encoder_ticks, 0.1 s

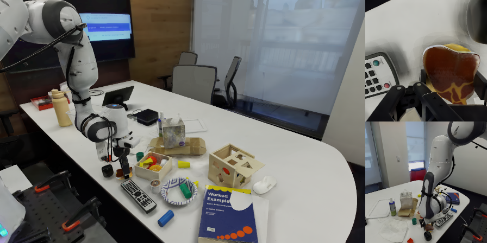R joints 21 53 -3 -126 27 177 17, 460 111 13, -2 -1 -100, 43 90 -2, 62. Camera 34 -595 659, 70 57 -43, 63 -78 -1
2288,2646,2018,617,2355,4060,2239,62

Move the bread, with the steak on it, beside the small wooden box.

2283,2662,2024,635,2362,4072,2248,21
